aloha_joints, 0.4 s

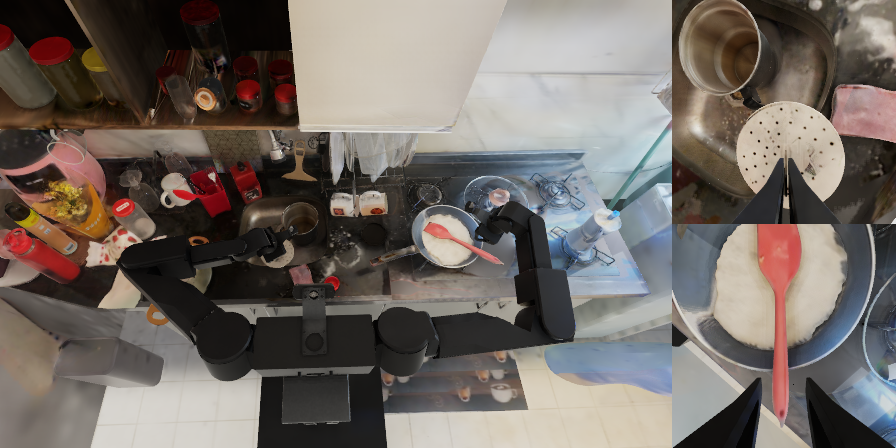R joints -67 84 60 -79 -89 56 86, 356 -528 228, 18 9 -98, 76 -64 8, 33. L joints 75 -49 -90 126 63 14 -69, 370 130 138, 34 -23 -91, -87 -44 -21, 3. Camera -172 -27 1234, 50 -3 -87, -3 -100 2
[1.301, -0.854, -1.565, 2.194, 1.108, 0.246, -1.202, 0.03, -1.171, 1.474, 1.041, -1.381, -1.550, 0.980, 1.493, 0.33]

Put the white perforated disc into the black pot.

[1.330, -0.743, -1.550, 1.984, 1.148, 0.156, -1.168, 0.00, -1.171, 1.474, 1.041, -1.381, -1.550, 0.980, 1.493, 0.35]
